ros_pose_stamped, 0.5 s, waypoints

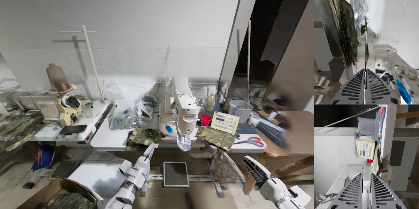R 453 -420 79, 98 20 -1, -1 0 -100, 22. L 559 56 64, 93 -37 1, -1 0 100, 2. Base. Camera 41 23 646, 86 1 -50, 1 -100 -1
right_pose: {position: {x: 0.4532, y: -0.4197, z: 0.0788}, orientation: {x: -0.549, y: 0.449, z: -0.445, w: 0.547}}
right_gripper: {position: 0.0223}
left_pose: {position: {x: 0.5593, y: 0.0556, z: 0.0640}, orientation: {x: 0.585, y: 0.393, z: 0.398, w: 0.587}}
left_gripper: {position: 0.0021}
base: {forward: 0.0000, left: 0.0000, turn_left: 0.000}

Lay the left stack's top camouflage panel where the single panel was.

right_pose: {position: {x: 0.4535, y: -0.4197, z: 0.0790}, orientation: {x: -0.549, y: 0.448, z: -0.445, w: 0.547}}
right_gripper: {position: 0.0236}
left_pose: {position: {x: 0.5572, y: 0.0625, z: 0.0672}, orientation: {x: 0.585, y: 0.393, z: 0.399, w: 0.586}}
left_gripper: {position: 0.0000}
base: {forward: -0.0001, left: 0.0000, turn_left: -0.001}
